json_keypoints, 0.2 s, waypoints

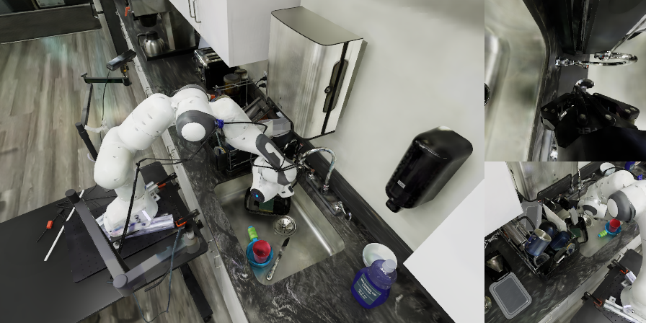R 736 -175 218, 93 29 -22, 20 11 97, 1. Camera 8 -813 1172, 37 59 -71, 85 -53 0
{"arm": {"points": [624.5, -209.9, 244.9, 734.2, -176.6, 208.0, 738.3, -174.3, 228.2]}}

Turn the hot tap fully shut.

{"arm": {"points": [594.4, -217.6, 251.3, 700.2, -187.9, 194.3, 712.6, -180.9, 253.4]}}
